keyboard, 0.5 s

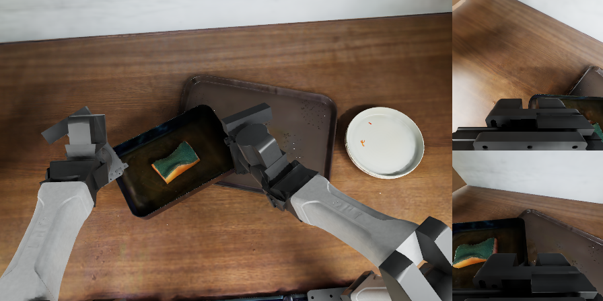R 10 785 307, -39 59 71, 90 8 43, 6. L -264 779 258, -25 84 48, 83 -7 56, 3. Camera 884, -2 93 36, 100 2 0

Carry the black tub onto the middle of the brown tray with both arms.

R> d88 f15 s10 e23 x6 L> d98 f11 w98 e23 x3
